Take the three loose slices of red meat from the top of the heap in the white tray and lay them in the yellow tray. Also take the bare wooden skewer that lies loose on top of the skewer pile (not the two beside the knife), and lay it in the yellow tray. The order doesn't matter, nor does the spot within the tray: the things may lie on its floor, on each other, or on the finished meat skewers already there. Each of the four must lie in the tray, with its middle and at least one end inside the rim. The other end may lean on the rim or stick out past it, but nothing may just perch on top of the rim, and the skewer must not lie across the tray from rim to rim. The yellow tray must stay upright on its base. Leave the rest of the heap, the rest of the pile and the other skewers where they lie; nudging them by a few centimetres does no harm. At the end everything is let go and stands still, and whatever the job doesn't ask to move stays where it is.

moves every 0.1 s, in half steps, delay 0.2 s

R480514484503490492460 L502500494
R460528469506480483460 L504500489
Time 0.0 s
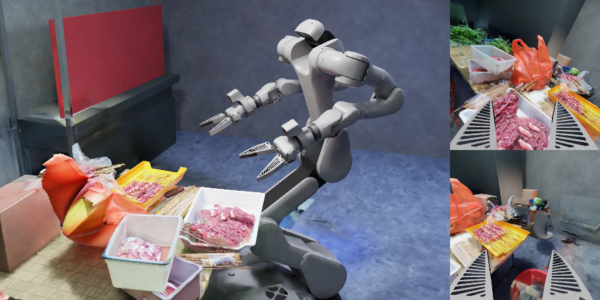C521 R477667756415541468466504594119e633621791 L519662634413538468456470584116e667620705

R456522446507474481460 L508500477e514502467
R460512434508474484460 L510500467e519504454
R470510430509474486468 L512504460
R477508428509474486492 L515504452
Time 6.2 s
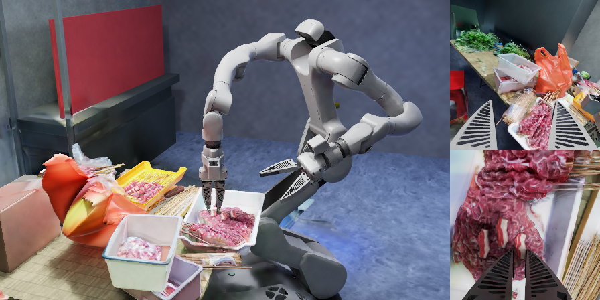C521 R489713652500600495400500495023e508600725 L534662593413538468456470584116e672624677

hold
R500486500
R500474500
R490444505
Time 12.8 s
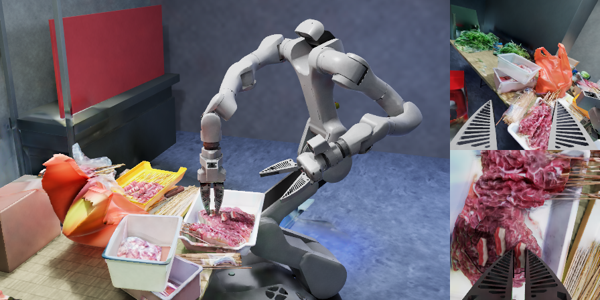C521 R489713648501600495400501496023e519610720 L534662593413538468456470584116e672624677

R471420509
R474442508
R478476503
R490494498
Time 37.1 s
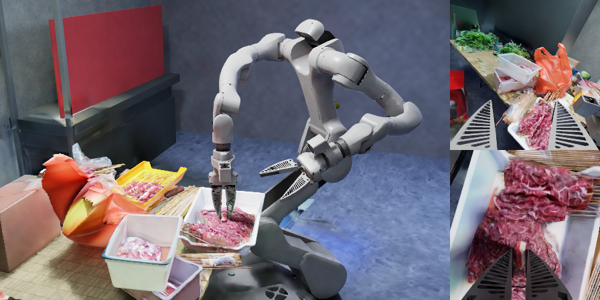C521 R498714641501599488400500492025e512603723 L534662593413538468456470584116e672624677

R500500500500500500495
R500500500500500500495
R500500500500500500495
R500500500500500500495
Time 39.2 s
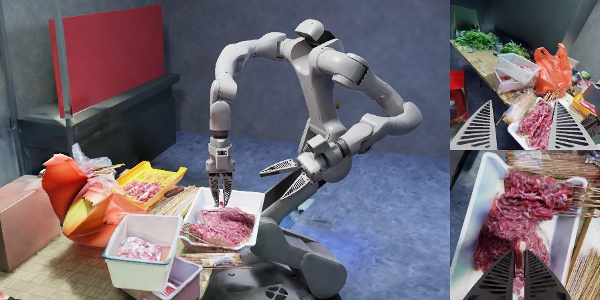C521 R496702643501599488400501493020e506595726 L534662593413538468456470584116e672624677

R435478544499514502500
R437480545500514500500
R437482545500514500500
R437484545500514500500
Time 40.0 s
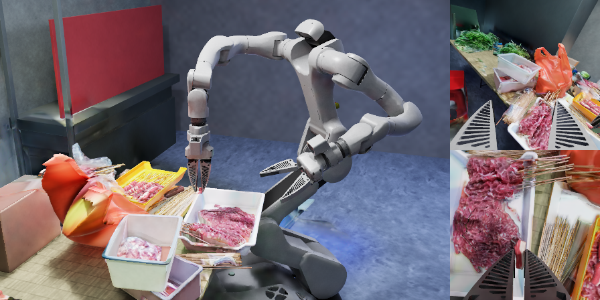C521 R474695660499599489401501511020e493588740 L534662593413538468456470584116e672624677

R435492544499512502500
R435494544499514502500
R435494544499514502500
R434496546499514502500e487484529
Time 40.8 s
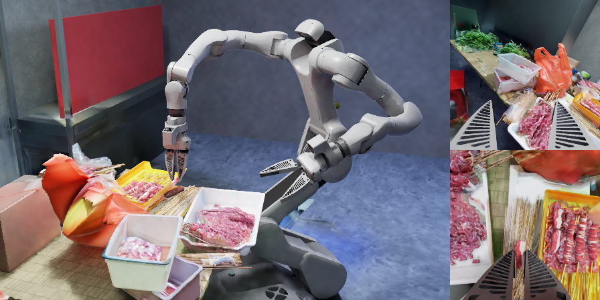C521 R451693678497599488404500528020e487583752 L534662593413538468456470584116e672624677

R443510539500512500500
R463514527500508500500
R473518522
R478522520
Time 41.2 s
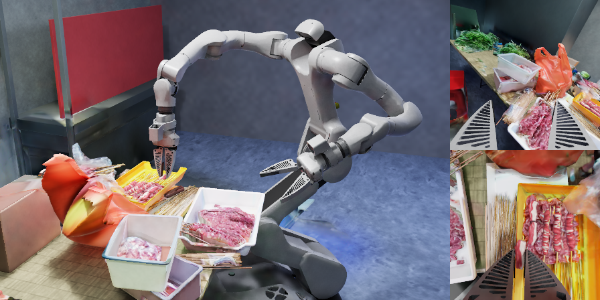C521 R439692685496599488407500536020e486584755 L534662593413538468456470584116e672624677

R481522517
R484520514
R488516510
R494516506
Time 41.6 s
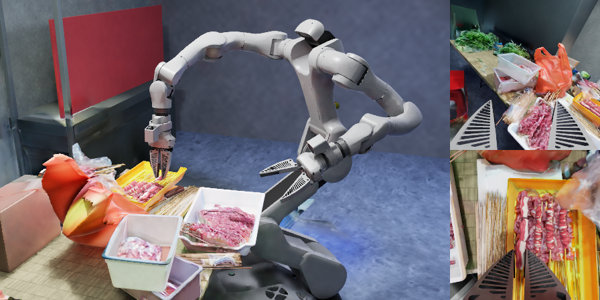C521 R435695688496599487407500537020e486586756 L534662593413538468456470584116e672624677

R496518505
R496520505
R497518503
R499518504
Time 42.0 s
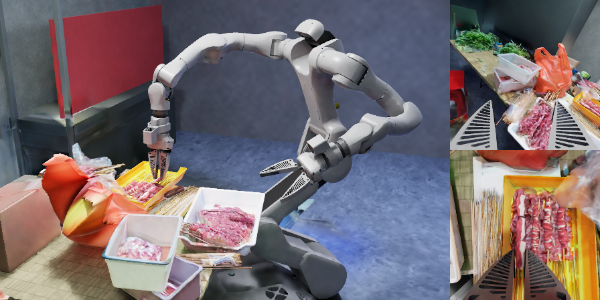C521 R434697689495599487407501537020e486587756 L534662593413538468456470584116e672624677

R499516504
R499512504500500500514
R499508504500500500510e500494500
R499506502500500500505
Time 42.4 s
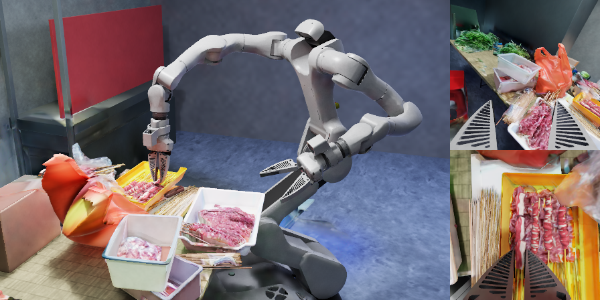C521 R433699689496599487407501537022e486589755 L534662593413538468456470584116e672624677

R496498494
R498498495
hold
hold
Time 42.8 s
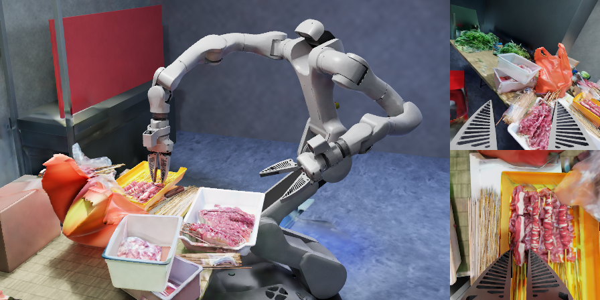C521 R433700689496599487407501537030e486588755 L534662593413538468456470584116e672624677

hold
hold
hold
hold
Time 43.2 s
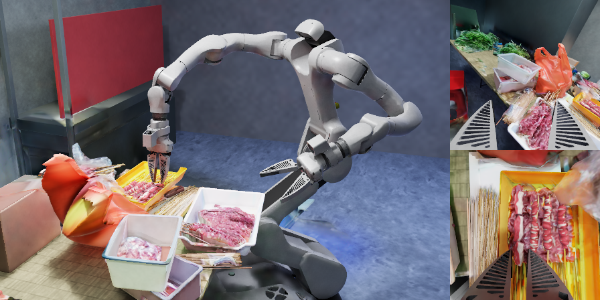C521 R433700690495599487407500537030e486588756 L534662593413538468456470584116e672624677

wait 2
R505472498487502506500
R510444495474504512500
R526438499469508516495
R539450499467508516495
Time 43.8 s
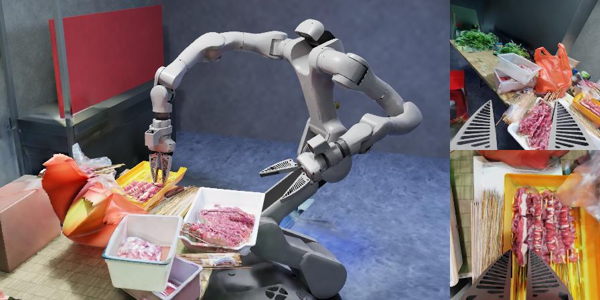C521 R435698688493598482407500537030e485586763 L534662593413538468456470584116e672624677

R558476493467506514495
R561492490467508514495e524544628
R564512489465508513495e534566612
R565536498468508512495
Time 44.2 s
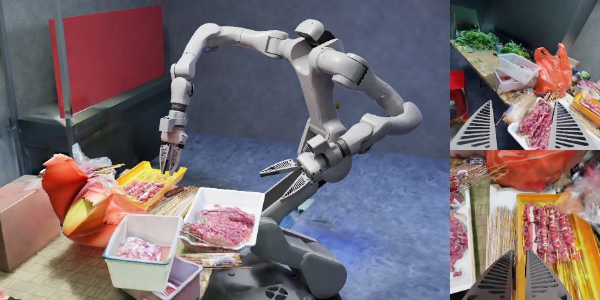C521 R444690686481590462409498541023e484582791 L534662593413538468456470584116e672624677

R542528502481506506495
R530530500483504505495
R518534496482504508500
R531546503483504507500
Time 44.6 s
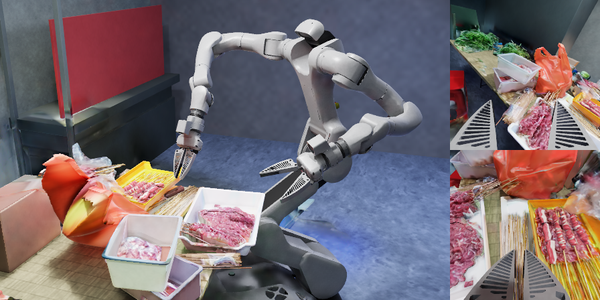C521 R453693684473580446411500545015e490593807 L534662593413538468456470584116e672624677

R518528502489502502500e523540525
R511526504
R506524502
R503528503499502502500
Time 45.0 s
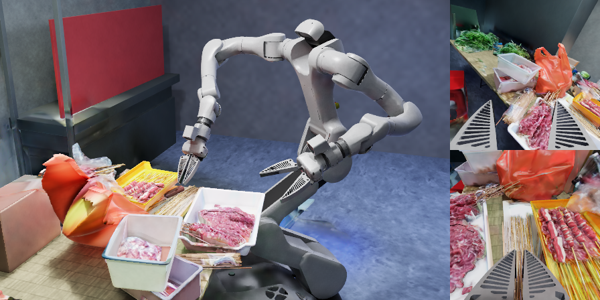C521 R457698684469573439411501546014e494600812 L534662593413538468456470584116e672624677

R503522503
R502522505
R499518502
R499518502
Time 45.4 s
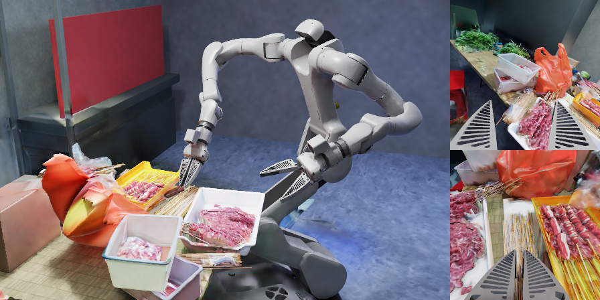C521 R458702684468572439412501547014e495603812 L534662593413538468456470584116e672624677

R501516504
R501516504
R499512504
R497508503
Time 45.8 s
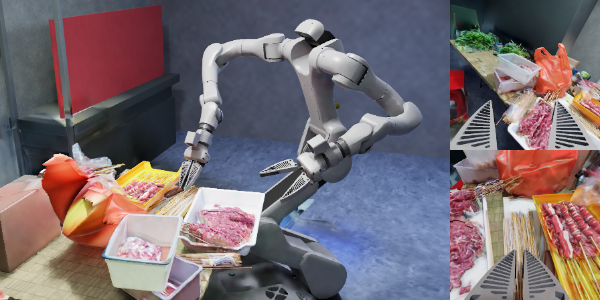C521 R458704683468572439412501547014e495604812 L534662593413538468456470584116e672624677

R497504503
R497504503
R499504504
R499504504
R497504503
R499502502
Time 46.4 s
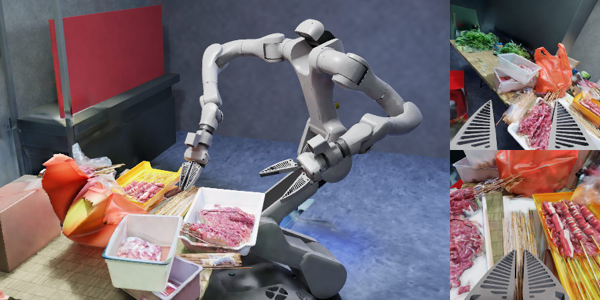C521 R458705683468572439412501547014e495605812 L534662593413538468456470584116e672624677

hold
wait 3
R502520501
R502540501
R502544501
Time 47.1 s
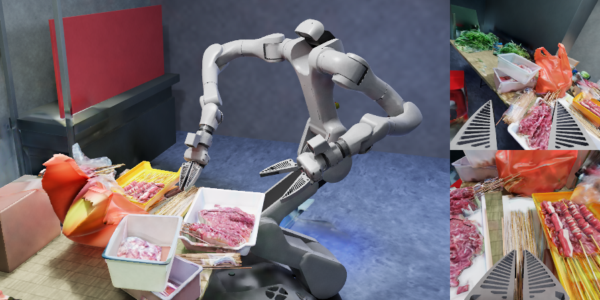C521 R458706684468572439412500547014e495605811 L534662593413538468456470584116e672624677

R505532498
R503518497
R503512499
R501508498
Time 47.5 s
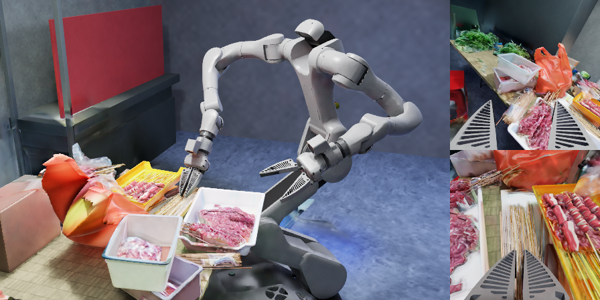C521 R458713684467572439412500547014e495608810 L534662593413538468456470584116e672624677

R503506499
R503504499
R502504501
R502504501500500500495
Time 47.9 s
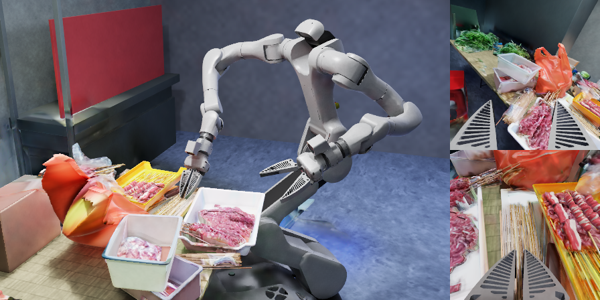C521 R458714684467572439412500547014e495609810 L534662593413538468456470584116e672624677

R502504501500500500495
R501504503500500500495
R501504503501500498495
R499504502501500498495
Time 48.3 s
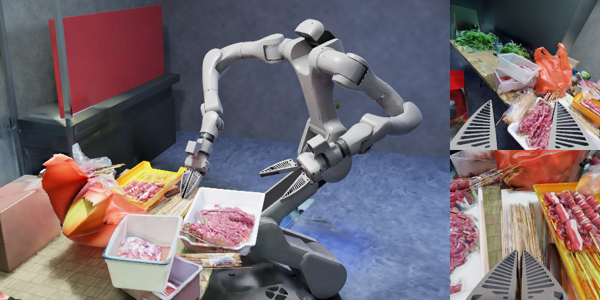C521 R458714683467572439412500547006e496609810 L534662593413538468456470584116e672624677

hold
hold
hold
R499494502500496500509
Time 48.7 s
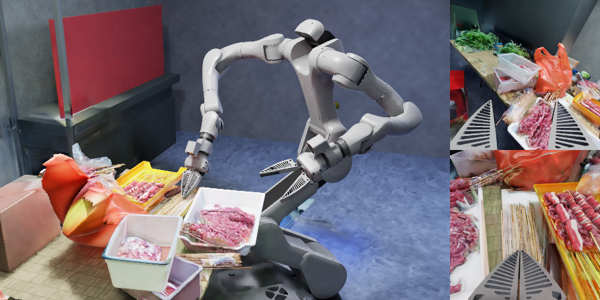C521 R458714683468572438412500547000e496609810 L534662593413538468456470584116e672624677

R499488504500492500500
R497476503502490501500
R491462501500488500500
R491446497499488502500e504478518
R489438500499490502500e505478521
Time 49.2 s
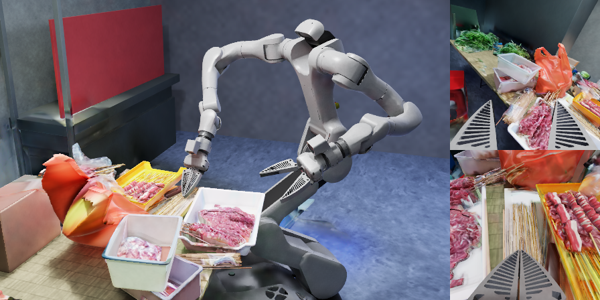C521 R459712684472573437409501542000e496607811 L534662593413538468456470584116e672624677

R494458498
R492478497
R496488494
R498490495
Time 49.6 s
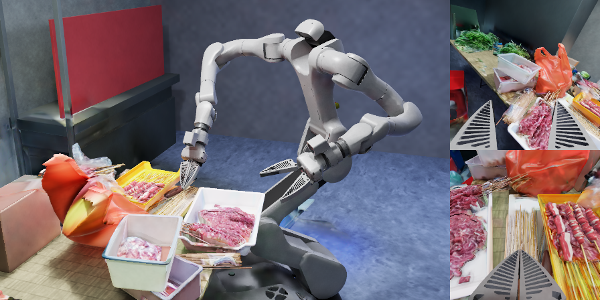C521 R458705685475573436407501537000e496604814 L534662593413538468456470584116e672624677

R498490495
R498490493
R498492495
R499496497
hold
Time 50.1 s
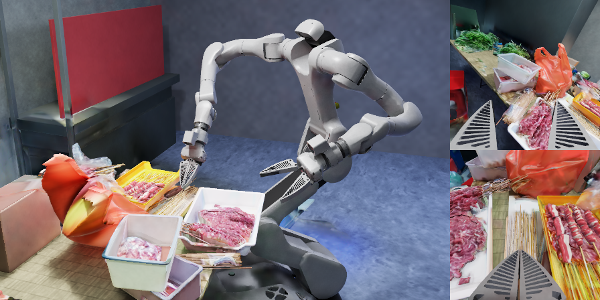C521 R458704684475573436407501537000e496603814 L534662593413538468456470584116e672624677

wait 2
R495472502
R490444505
R468438512
R453448519497502501500
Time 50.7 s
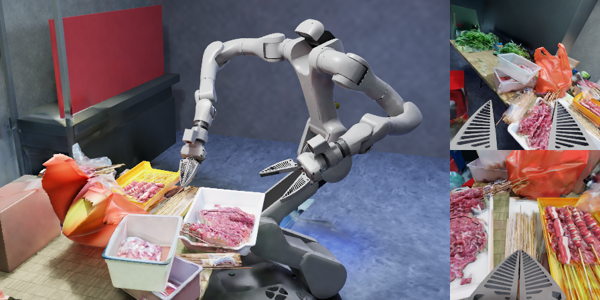C521 R458700684475573436407501537000e496602815 L534662593413538468456470584116e672624677

R437468526e509494516
R429482532
R429502536
R431510537
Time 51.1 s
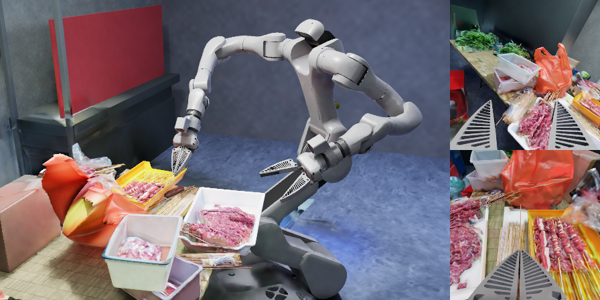C521 R448690687475571434407501537000e497598817 L534662593413538468456470584116e672624677

R429510532499500502500
R435510525
R456510516
R470516512e501518496
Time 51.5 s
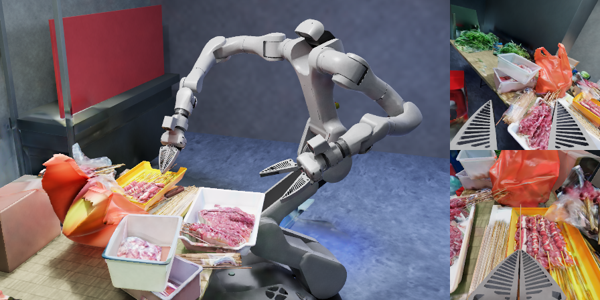C521 R435691694475571435407501537000e497598817 L534662593413538468456470584116e672624677

R472518511e501520496
R481530518
R484524515
R487512506
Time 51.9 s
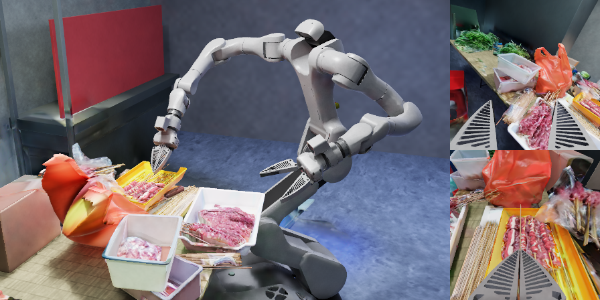C521 R428693696475571434407501537000e497600816 L534662593413538468456470584116e672624677

R490512505
R493514502
R495516502
R497516503
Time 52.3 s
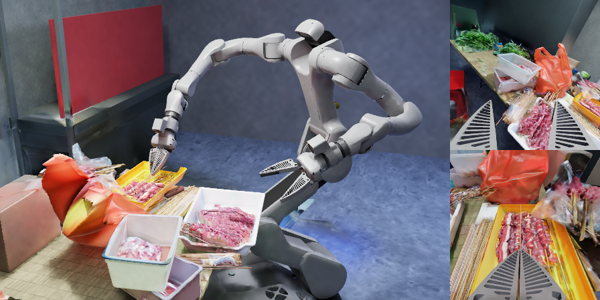C521 R426695697475571435407501537000e496601815 L534662593413538468456470584116e672624677

R497516503
R497516503
R499512502500500500514
R501510503500500500514
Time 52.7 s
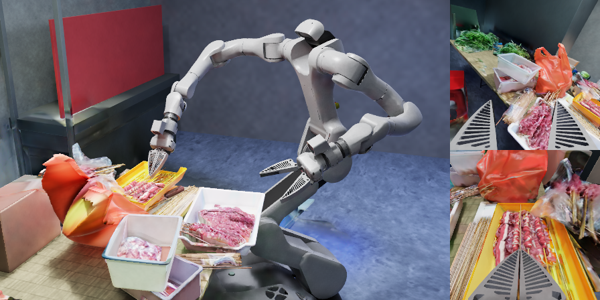C521 R425697698475571434407501537000e496602815 L534662593413538468456470584116e672624677

R501508503500500500509
R501508503
R501506503
R501506503
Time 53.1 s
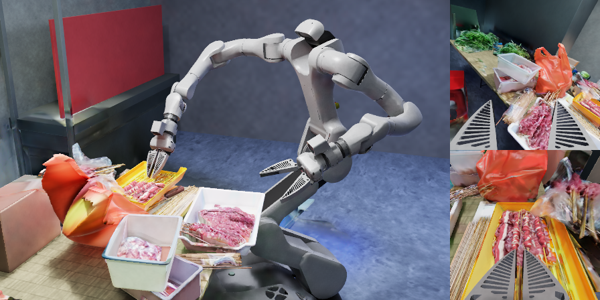C521 R425698698474571434407501537012e496603814 L534662593413538468456470584116e672624677

R501504503
R502504501
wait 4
R500478500
R500456500
R500422511499502502522
R501398522499502502522
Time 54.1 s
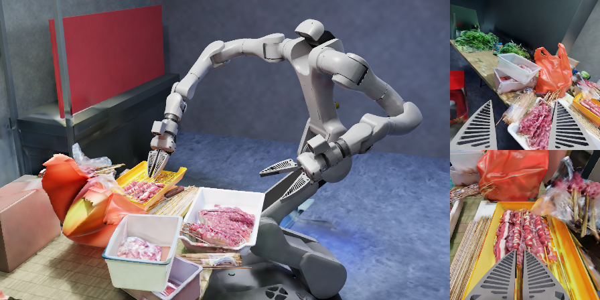C521 R426697698475571435407501537013e497602816 L534662593413538468456470584116e672624677

R505388538499502502528
R512388549499500502517
R507428532498500499509e528488536
R496464511e512502513
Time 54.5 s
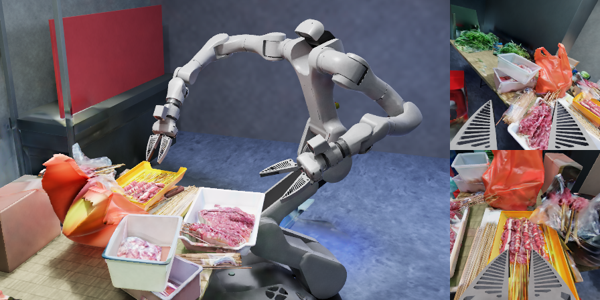C521 R428680703475572435407500537044e499596822 L534662593413538468456470584116e672624677

R506506506
R507508505
R504502501
hold
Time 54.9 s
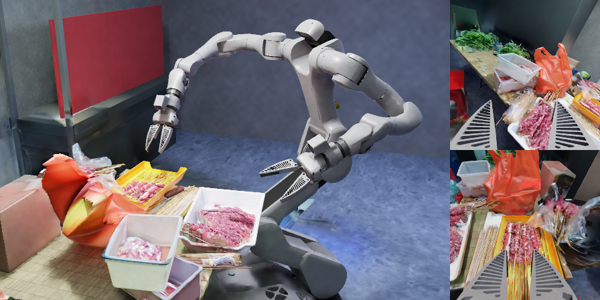C521 R428673706474571434407501537049e502594825 L534662593413538468456470584116e672624677

hold
hold
hold
hold
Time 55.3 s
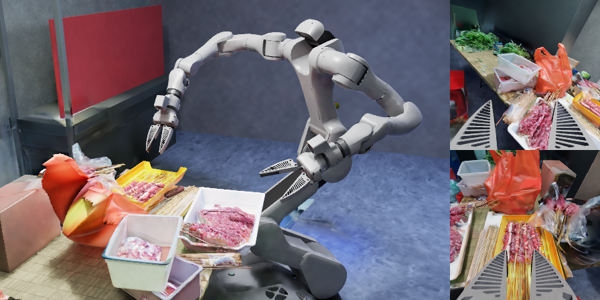C521 R428673706475571434407501537049e502594825 L534662593413538468456470584116e672624677

hold
hold
hold
hold
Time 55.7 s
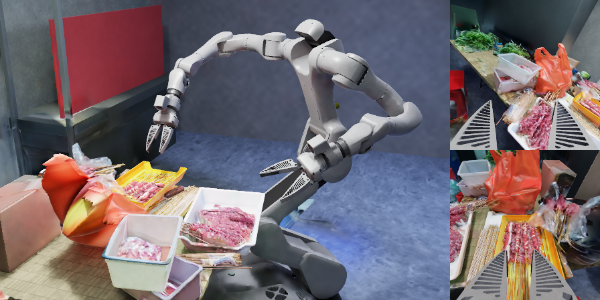C521 R428673706475571434407501537049e502594825 L534662593413538468456470584116e672624677

hold
hold
hold
hold
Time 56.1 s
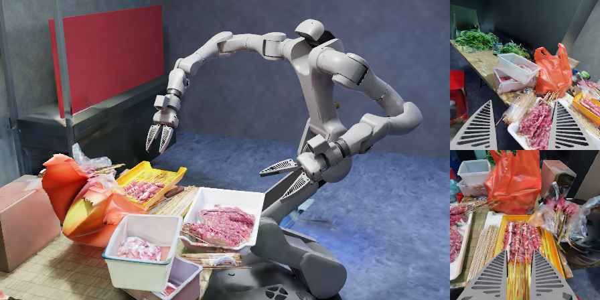C521 R428673706475571434407501537049e502594825 L534662593413538468456470584116e672624677

done
